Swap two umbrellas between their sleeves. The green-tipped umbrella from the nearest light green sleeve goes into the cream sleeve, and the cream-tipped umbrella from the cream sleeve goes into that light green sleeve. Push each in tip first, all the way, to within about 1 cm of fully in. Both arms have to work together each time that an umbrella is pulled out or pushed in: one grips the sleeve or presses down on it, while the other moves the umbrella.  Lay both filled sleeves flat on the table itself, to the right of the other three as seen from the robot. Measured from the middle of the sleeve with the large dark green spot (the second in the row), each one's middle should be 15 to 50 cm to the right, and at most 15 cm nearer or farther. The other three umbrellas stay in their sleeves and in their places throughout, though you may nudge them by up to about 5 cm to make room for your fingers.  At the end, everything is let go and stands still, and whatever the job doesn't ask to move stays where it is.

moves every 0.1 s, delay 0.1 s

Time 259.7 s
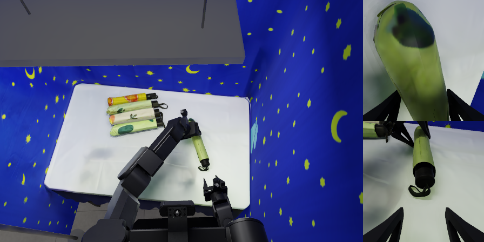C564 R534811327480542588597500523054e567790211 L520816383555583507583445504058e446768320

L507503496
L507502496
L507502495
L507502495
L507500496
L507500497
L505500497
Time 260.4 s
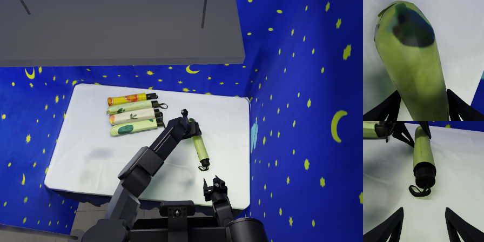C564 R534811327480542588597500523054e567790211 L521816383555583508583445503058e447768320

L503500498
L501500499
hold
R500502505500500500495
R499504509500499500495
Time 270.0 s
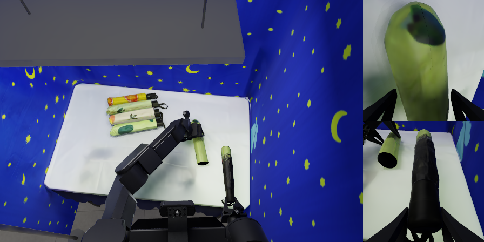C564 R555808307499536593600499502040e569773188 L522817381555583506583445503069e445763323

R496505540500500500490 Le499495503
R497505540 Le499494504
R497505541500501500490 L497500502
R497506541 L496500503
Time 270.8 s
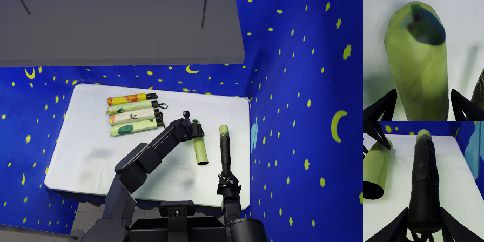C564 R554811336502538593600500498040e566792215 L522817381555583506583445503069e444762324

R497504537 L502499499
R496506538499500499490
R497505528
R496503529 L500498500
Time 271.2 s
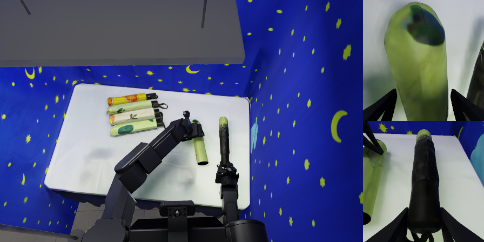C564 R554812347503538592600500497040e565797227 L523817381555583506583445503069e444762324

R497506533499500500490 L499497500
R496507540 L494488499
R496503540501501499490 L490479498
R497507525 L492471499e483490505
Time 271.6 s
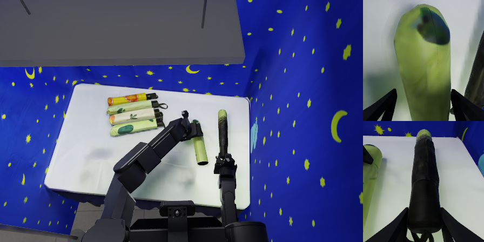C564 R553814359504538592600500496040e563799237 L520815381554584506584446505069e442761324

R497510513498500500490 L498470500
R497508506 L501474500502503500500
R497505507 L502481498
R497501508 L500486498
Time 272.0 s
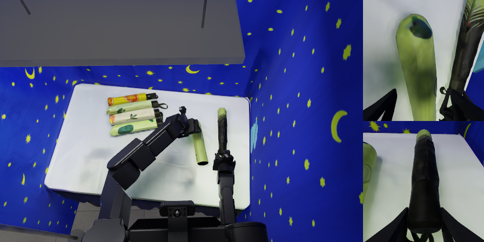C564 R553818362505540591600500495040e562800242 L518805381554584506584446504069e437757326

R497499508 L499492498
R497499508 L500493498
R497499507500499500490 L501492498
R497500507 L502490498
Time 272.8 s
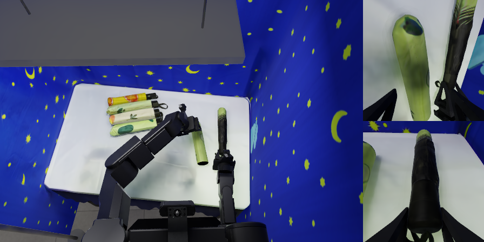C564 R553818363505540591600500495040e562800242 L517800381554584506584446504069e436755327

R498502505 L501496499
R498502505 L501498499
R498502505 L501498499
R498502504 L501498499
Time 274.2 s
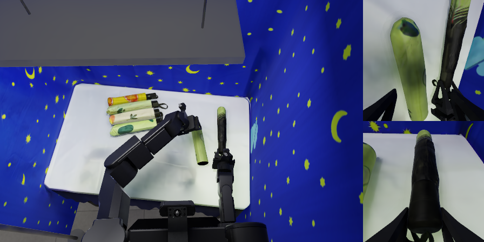C564 R552818364505540592600500495040e562801244 L517796384556582512582443506069e435756327

L499488516503483490500e499518489
L495488518503479488500e499522486
L489485521503476487500e499523484
L480486521503474489500e500524483
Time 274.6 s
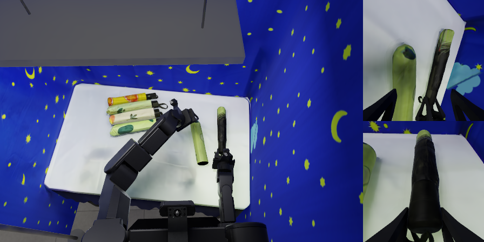C564 R552818364505540592600500495040e562801244 L512791393559573536569432525069e433762322

L472488521502472490500e501525481
L463492518501471491500e502526479
L455497514499469491500e503527477
L450502507497469493500e504527476
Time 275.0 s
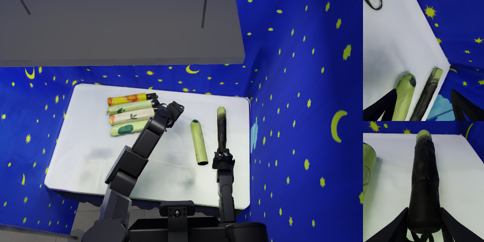C564 R552818364505540592600500495040e562801244 L492788402543566562545425549069e432771315

L446507501496471495500e505525476
L445511495495472496500e506524475
L444515488494473498500e506522475
L448518483494476499500e507520476
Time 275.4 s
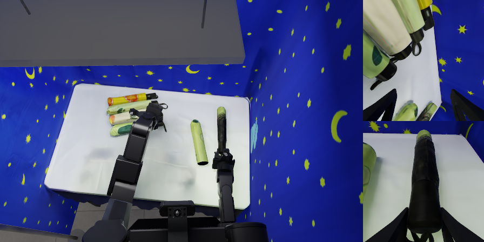C564 R552818364505540592600500495040e562801244 L469791402518569570521428566069e432779307

L453518480494479499500e507518478
L461517479493482499500e508515481
L469514480494485500500e508512485
L481511484496490499500e507509488
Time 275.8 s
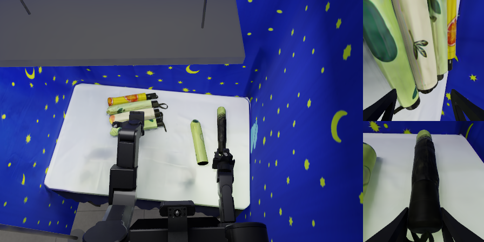C564 R552818364505540592600500495040e562801244 L447797394495575566501434575069e433785300

L493509489497495498500e507506492
L501506494498498499500e507504496
L506503497
L507503497
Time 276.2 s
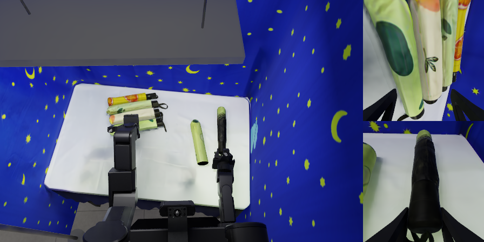C564 R552818364505540592600500495040e562801244 L442799391491577564496436577069e433787297

L506503497
L505504497
L505504497
L505504498
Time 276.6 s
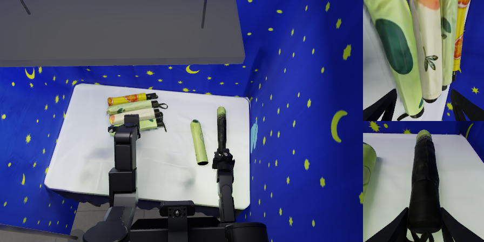C564 R552818364505540592600500495040e562801244 L443799391492577564496436577069e434787297

L502502499
hold
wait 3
R500500500499500500515 L499506501499500500495
R500500500499500500515 L497512502498500500495
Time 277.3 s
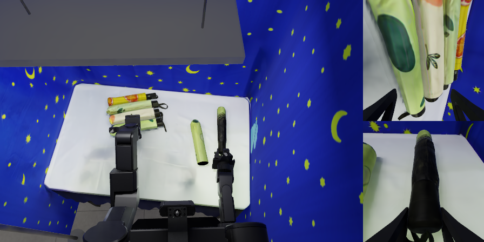C564 R552818364505540592600500495040e562801244 L443800391492577563495436577069e435787297

R500499500500500500514 L494523503495500500500
R502498499 L491533504493501500500
R501494490 L491532506493501500500
R501488482 L486527506494500502500
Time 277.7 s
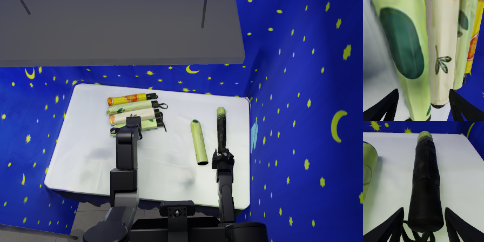C564 R552817364504540591600500495053e562800242 L442810392493581558494441581065e434787297

R495482473 L491521505495500502500
R491482469500499499500 L496513506497501501500
R490484478e501496480 L496505507
R483485482501497500500 L495503500
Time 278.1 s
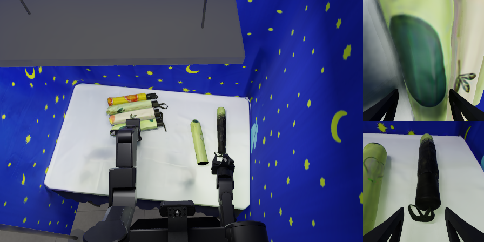C564 R549812354503540591600500497053e562799235 L442817393494583555494445583065e432786297

R476485481500495500500 L495501495
R476486479500495500500 L495501493
R474491478500495500500 L496500490
R470494479500495500500 L497500485
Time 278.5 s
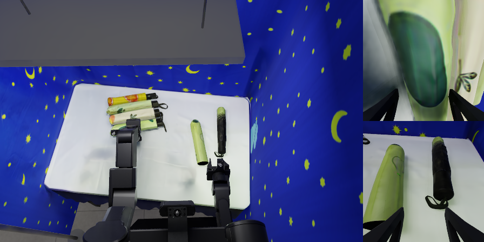C564 R540808347497540591600499504053e561798229 L442816392494583555494444583065e432787296

R469497478499495501500 L498501484
R469500478499495501500 L500499485
R470501478500494500500e500495485 L501497485e494506488
R469503477499494500500e502495486 L500495486501500500500e494506487
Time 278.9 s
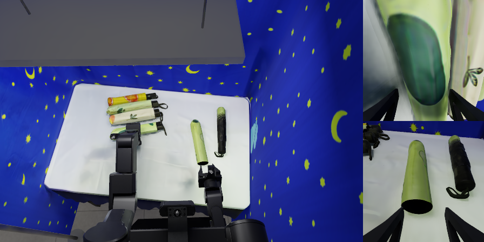C564 R529808340491541591599500511053e558797223 L442816386493583555495445583065e433789292

R470504477499493499500 L497485489505501501500
R472504478499493500500 L493476491508500502500
R476506480499493500500 L493472494509500502500
R480505484499494500500 L489467503511498503500
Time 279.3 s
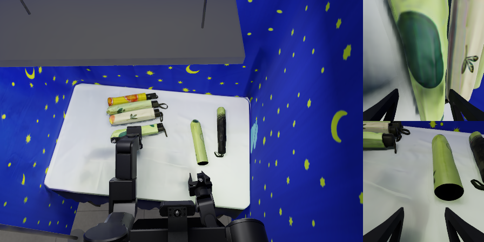C564 R517809331481542589598500520053e558795219 L444811382494580560495440580065e433792288

R485506487499495499500 L483464510512496504500
R491505491499497499500e508498499 L485473508508497503500
R498504494e509499501 L484485518503494504500
R502503497 L479492529499490507500
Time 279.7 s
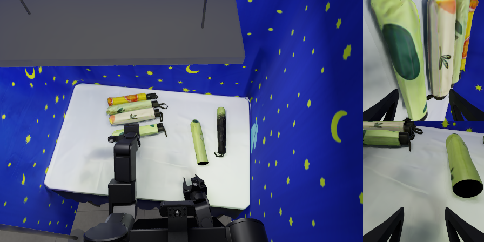C564 R511810327476541588596501526053e559795217 L441802383488573567495432573065e433792288

R503501499 L486493531498492504500
R502501500 L497496528497494502500
R502501500 L496503522496494503500
L496506519496494502500e502487519
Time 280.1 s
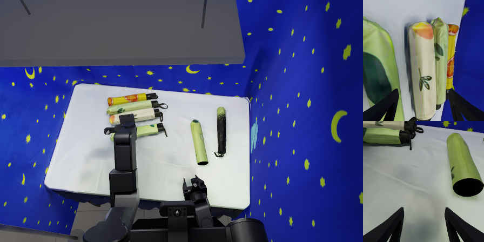C564 R511810327476542588596500527053e560795217 L433800394473573562490434574065e435787298

L495503516497495502500e499488517
L495500515498497502500
L494500511498498502500
Re506500503 L497500509498498501500
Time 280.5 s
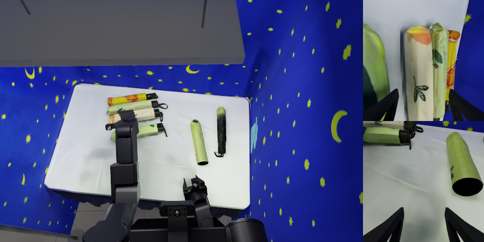C564 R511810327476542587596500527053e561794217 L431800398467574558488436576065e436783302

Re506500503 L497500509499497501500
R498500499 L498499510
R498499500 L500499510499498501500
L498498510499498502500
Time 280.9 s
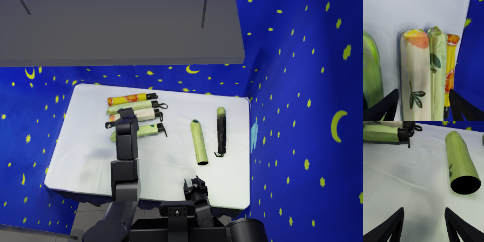C564 R512811326477543587596499526053e562794218 L429801400463574556486436576065e436782305

L501498509e497492509
L501498505
L499499503
L498498503
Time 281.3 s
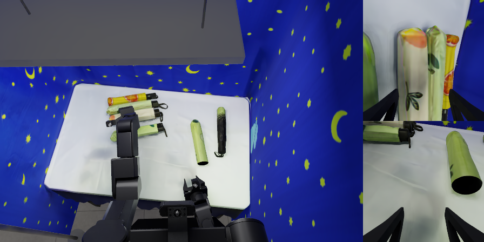C564 R512811326476543587596499527053e562794218 L430801402464575555485437576065e437780306

L498498503
L499498503
L498497502
L498497502
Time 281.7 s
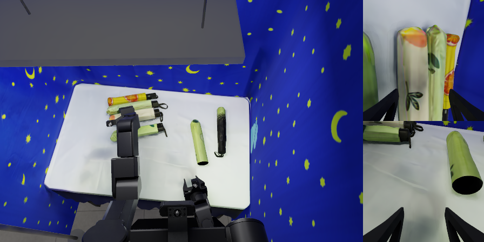C564 R511811326476543587596499527053e562794218 L430801402463575555485437576065e437780307

L497498501
L497499500
L497500500
hold
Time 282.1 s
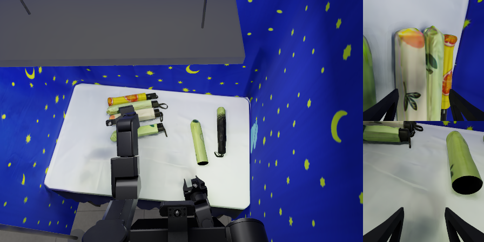C564 R511811326476543587596499527053e562794218 L430801403463575555485437576065e436780307

hold
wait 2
L500506501498499499500
L500511502
L499520504496499499500
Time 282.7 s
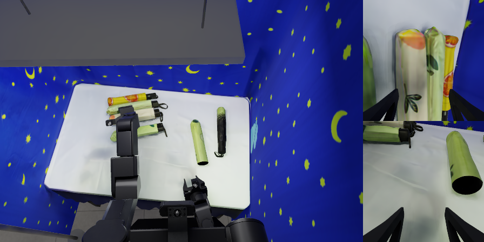C564 R511811326476543587596499527053e562794218 L430802403463575554485437576065e436779308

L499525505495500499500
L498521503495500499500
L496516503496499500500
L498514504
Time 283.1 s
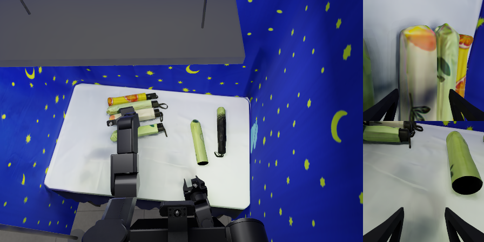C564 R511811326476543587596499527053e562794218 L429810405463578550483442579065e435778309

L499513504497500499500
L498510501
L498506503
L499505504
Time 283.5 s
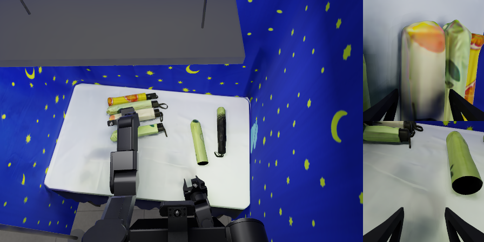C564 R511811326476543587596499527053e562794218 L428814406464580548483444581065e435776311

L499507503498500500500
L498507503
L498507502
L498508501
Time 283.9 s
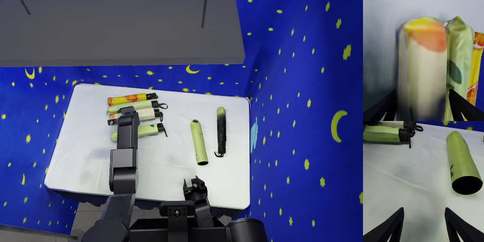C564 R511811326476543587596499527053e562794218 L428816408464581547482444581065e434774313

L499507500e495497502
L499505498e495497502
L498504498
L499503498
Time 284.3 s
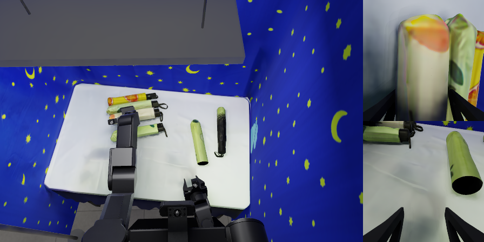C564 R511811326476543587596499527053e562794218 L428816409464580548483444581065e433773313

L500504498
L500503498
L500503498
L500502499
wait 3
L500500499499500500473
L500500500499500500473
L500500501500500500483
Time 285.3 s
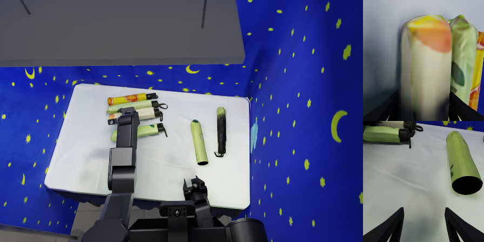C564 R511811326476543587596499527053e562794218 L428817409464581547483445581055e433773314

L500501500500500500483
L500501499499500500483
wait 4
L501493499502500500490
L501486499503500500490
L501471500507502501490
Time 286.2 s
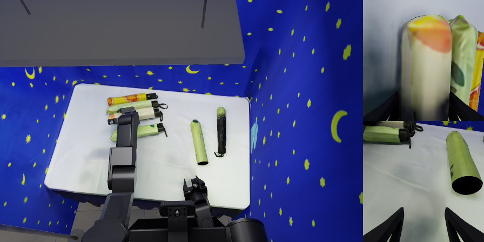C564 R511811326476543587596499527053e562794218 L428816408464581546483446582055e433773313

L501457503512503501490
L502446507516505501490
L504442508517507502490
L515450506515512501490
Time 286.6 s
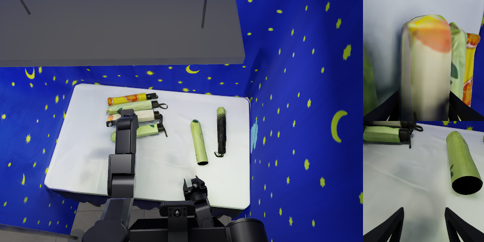C564 R511811326476543587596499527053e562794218 L428807405465576555490439578055e431778308

L525465499509516501490
L530480493504518502490
L533485492503519501490
L533486491503519502490
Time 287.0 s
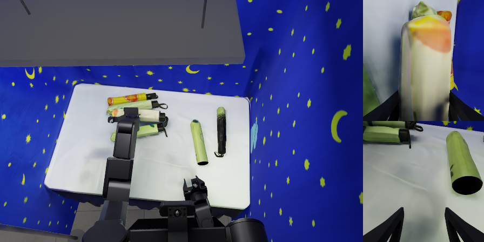C564 R511811326476543587596499527053e562794218 L438801403477574564506436576055e426778306

L533486491503519502490
L534482492503520501490
L535483492503520501490
L535483493503520502490
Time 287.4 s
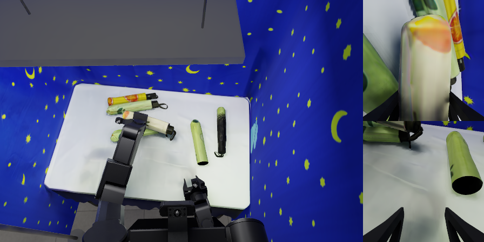C564 R511811326476543587596499527053e562794218 L450804397494576565527439574055e420777305

L537481493503520501490
L537481493503520501490
L537481493503520500490
L537482493503520500490
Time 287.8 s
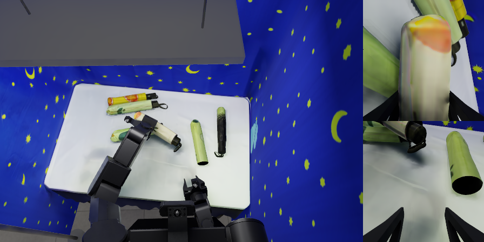C564 R511811326476543587596499527053e562794218 L463804392510578562547442566055e415772307

L537482493503521501490
L538484491502521501490
L538485491502520500490e502484514
L539487490502521500490e504486513
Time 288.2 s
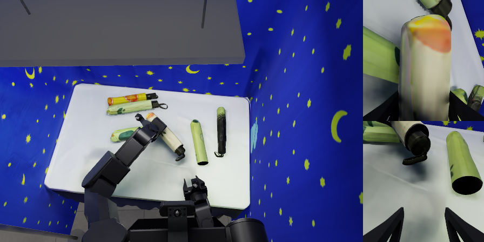C564 R511811326476543587596499527053e562794218 L477804387527581553566445551055e412765313

L540490489502520500490
L540490490502520501490
L538492490502520501490
L530498494502516500490
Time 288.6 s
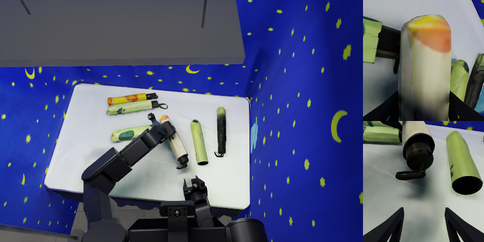C564 R511811326476543587596499527053e562794218 L491804382540581543578446531055e414760317

L524506497501512500490
L516514498501506500490
L513511501502503500490
L514509498501503498490
